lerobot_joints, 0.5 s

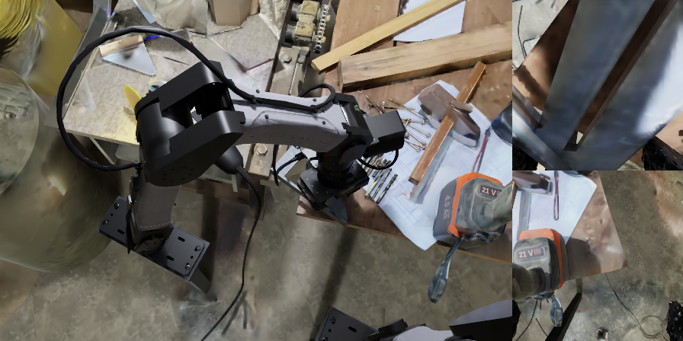R joints -41 90 110 -89 -17 -37, 273 -394 302, 44 2 -90, -1 -100 -2, 94. L joints -46 109 74 -52 11 -104, 216 -45 37, -12 -16 -98, 83 -55 -1, 66. Camera -70 -31 801, 33 17 -93, 46 -89 0
{"right_j1.pos": -40.9, "right_j2.pos": 90.4, "right_j3.pos": 110.0, "right_j4.pos": -89.5, "right_j5.pos": -17.4, "right_j6.pos": -37.2, "right_grip.pos": 100, "left_j1.pos": -46.2, "left_j2.pos": 109.0, "left_j3.pos": 73.6, "left_j4.pos": -52.4, "left_j5.pos": 11.2, "left_j6.pos": -103.7, "left_grip.pos": 71}

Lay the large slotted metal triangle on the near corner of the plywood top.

{"right_j1.pos": -40.9, "right_j2.pos": 90.4, "right_j3.pos": 110.0, "right_j4.pos": -89.5, "right_j5.pos": -17.4, "right_j6.pos": -37.2, "right_grip.pos": 100, "left_j1.pos": -47.5, "left_j2.pos": 109.8, "left_j3.pos": 70.6, "left_j4.pos": -47.6, "left_j5.pos": 11.0, "left_j6.pos": -106.1, "left_grip.pos": 27}
